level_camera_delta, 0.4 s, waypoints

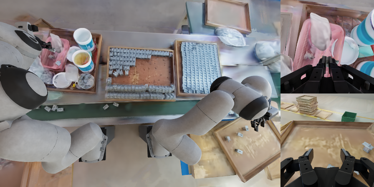R 958 848 -16, 40 51 -76, -88 0 -47, 58. L -520 772 489, 6 92 39, 99 -9 6, 6. Camera 960, 10 96 24, 99 -10 0

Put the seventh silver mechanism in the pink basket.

R500500500500500500499 L488513511499493501494
